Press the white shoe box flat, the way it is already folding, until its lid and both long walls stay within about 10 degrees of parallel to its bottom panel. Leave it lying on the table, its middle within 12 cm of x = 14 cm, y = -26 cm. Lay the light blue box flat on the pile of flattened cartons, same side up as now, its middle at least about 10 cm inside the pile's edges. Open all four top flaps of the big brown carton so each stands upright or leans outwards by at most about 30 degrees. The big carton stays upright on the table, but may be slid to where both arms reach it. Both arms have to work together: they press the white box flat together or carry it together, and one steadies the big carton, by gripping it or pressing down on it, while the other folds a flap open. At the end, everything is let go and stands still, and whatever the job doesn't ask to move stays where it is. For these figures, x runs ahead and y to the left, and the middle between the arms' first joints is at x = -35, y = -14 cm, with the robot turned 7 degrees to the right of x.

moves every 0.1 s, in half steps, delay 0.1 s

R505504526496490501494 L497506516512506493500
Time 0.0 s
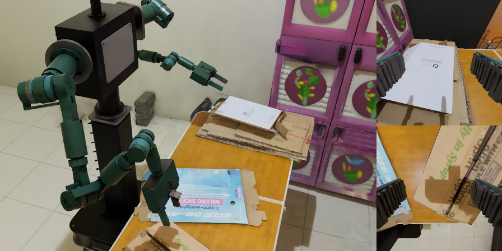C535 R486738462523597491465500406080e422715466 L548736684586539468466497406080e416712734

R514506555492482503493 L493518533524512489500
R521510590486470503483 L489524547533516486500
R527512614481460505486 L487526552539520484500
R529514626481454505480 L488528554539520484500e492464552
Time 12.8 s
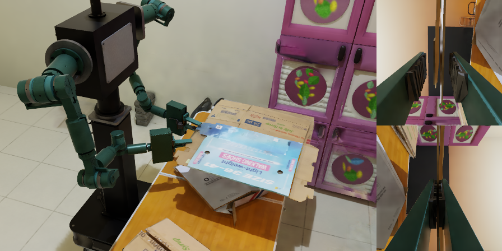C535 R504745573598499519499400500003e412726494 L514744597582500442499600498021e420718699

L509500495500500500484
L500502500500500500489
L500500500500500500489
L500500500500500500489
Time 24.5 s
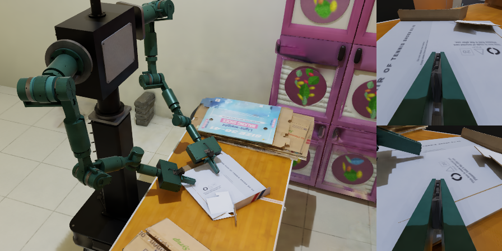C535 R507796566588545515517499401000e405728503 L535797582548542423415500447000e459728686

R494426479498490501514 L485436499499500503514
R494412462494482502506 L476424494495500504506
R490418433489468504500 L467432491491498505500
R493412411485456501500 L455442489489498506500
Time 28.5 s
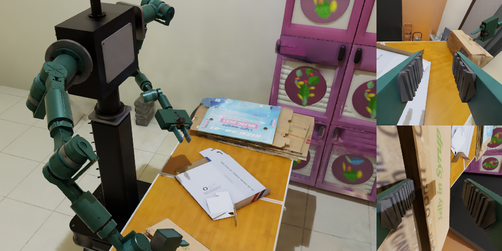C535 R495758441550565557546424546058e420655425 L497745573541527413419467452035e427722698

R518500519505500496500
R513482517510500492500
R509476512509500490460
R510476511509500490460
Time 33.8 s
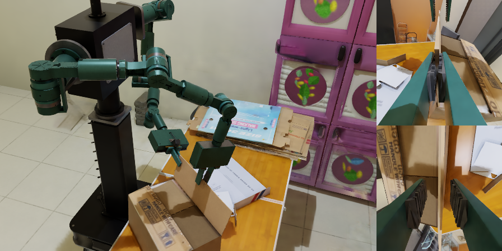C535 R512742507471595490582530549029e476632508 L492748538541528413418471451004e455723674

R504448499 Le535502502
R471470479496500501500 Le543504501
R441494460495500504500
R419508447495502504511e484442451 L500504500
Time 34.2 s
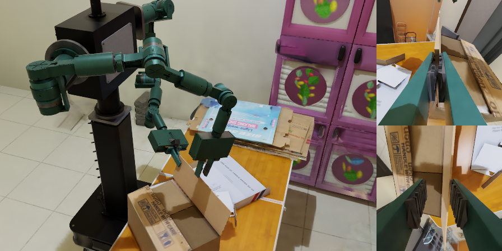C535 R509734505470595488581532549029e474623507 L492748538541528413418470452004e459724674

R399518441494502507511e483446449 L498504501
R405538463491500510523 Le545500500
R416558486489502510519 Le549500499
R423572501489500510530 L503504501
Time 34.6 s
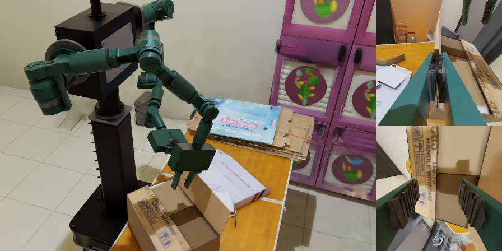C535 R489740495465592483580539546053e472616501 L492748538541528413418470452004e462724674

R430578507490500512520
R452576503493500509514
R472574500 Le537498497
R476566492e508552482 Le539496496
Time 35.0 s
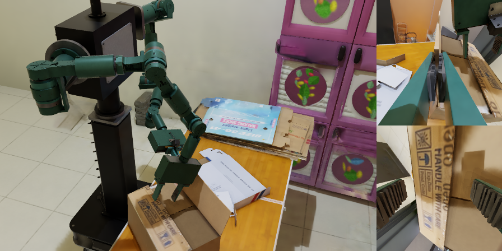C535 R476756496458588478577547543079e475627505 L492748538541528413418471451004e464724674

R470560488e506546476
R463544482
R456530480
R468490484 Le531496497
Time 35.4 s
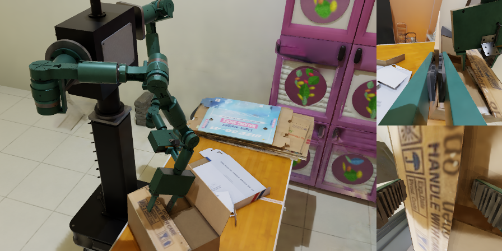C535 R470767493459588478577547543080e476634502 L492748538541528413418471452004e468723673

R477458489 Le533496496
R481440488
R479432489
R473432484
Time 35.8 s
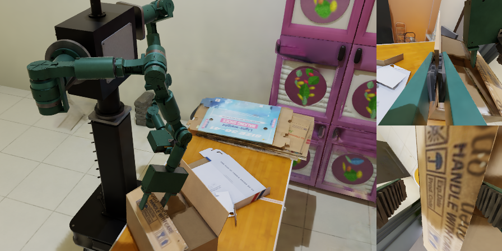C535 R464758491459588478577547544080e475625500 L491748537540528413417470452004e471723673

R465436481e479432478
R459444477e476438477 Le528494494
R450450474 Le530494495
R444466470
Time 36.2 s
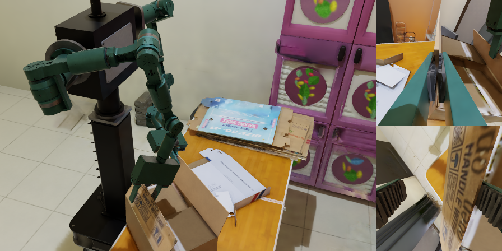C535 R456746486458588478577547543080e470611497 L491748537540528413418470452004e473722672

R440480469
R440494471
R447504473
R471504485 Le519494495
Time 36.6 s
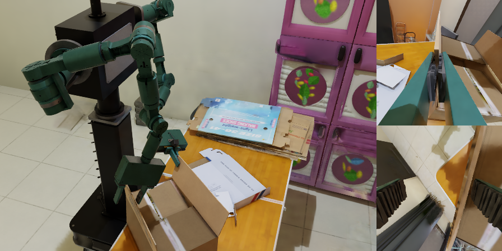C535 R444742480459588478577547543080e468605496 L491748537540528413417470452004e474722672

R492502496 Le518496496
hold
hold
hold
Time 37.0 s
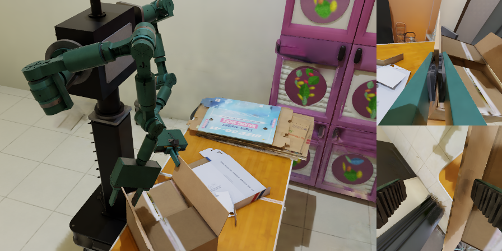C535 R442743479459588478577547543080e468605496 L491748537540528413417470452004e476722672

hold
hold
hold
hold
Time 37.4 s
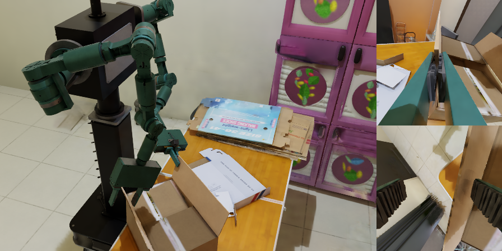C535 R442743479459588478577547543080e468605497 L491748537540528413418470452004e476721672

hold
R524488506496486501500
R547478512492470503500
R565474519490454502500
R573474520488444502500
R568486517488440502500
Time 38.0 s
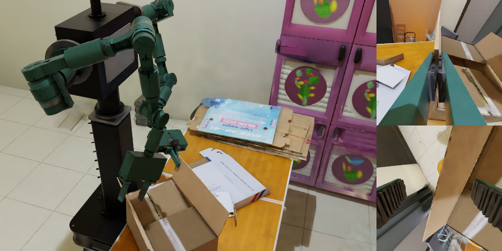C535 R451738481464585462563552558080e468604507 L491748537540528413418470452004e476721672

R555500512489440504500e503520559
R552508508487440505500e505526547
R550510507486440503500
R546514509487438505500
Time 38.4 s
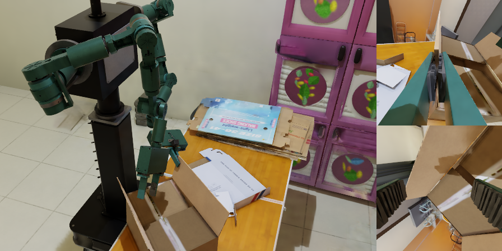C535 R464738483484580443531559574080e468608521 L491748537540528413418470452004e476721672

R541518508487438505500e509538529
R533528507489440504500e521552494
R524538506489440504500
R515546505489442504500
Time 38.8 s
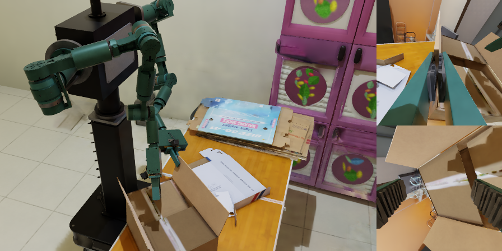C535 R473742484511574434494567574080e469617528 L491748537540528413418470452004e476721672

R508552505489444506500e525594487
R506560500492462503500e524594472
R506568493496478501500
R508566482496490501500
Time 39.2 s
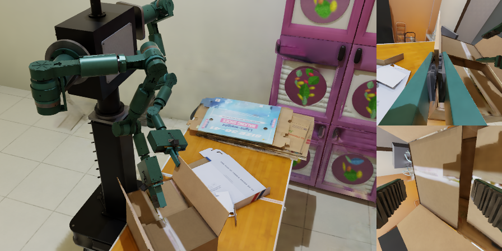C535 R475754485532570436469571563080e474635525 L491748537540528413418470452004e476721672

R513560476e513568438
R517544466e513546414
R521532454
R519504465
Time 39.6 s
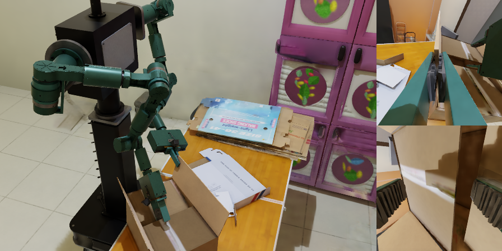C535 R478765479533569436467572561080e476648515 L491748537540528413418470452004e476721672

R512478481e503480450
R508442486e503446444
R507410485
R517396477
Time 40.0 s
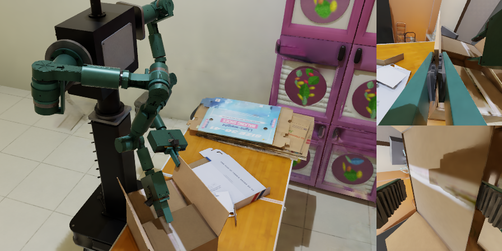C535 R480758475533570437466571561080e476641505 L491748537541528413418470452004e476721672

R524394472
R528400460e474388446
R533406450e464396437
R538418437
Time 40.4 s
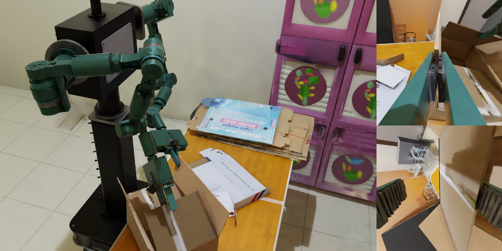C535 R485737467533570437466572561080e473619497 L491748537541528413418470452004e476721672

R544430428
R551444417
R553460412
R553480408
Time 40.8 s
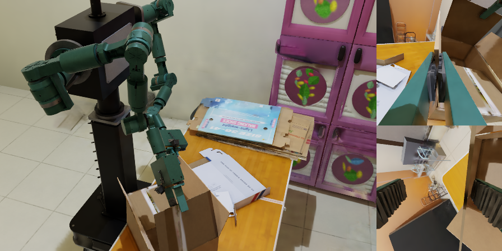C535 R495723451533570437466571561080e465603485 L491748537541528413418470452004e476721672

R553494408
R541504427
R531508446
R513506472
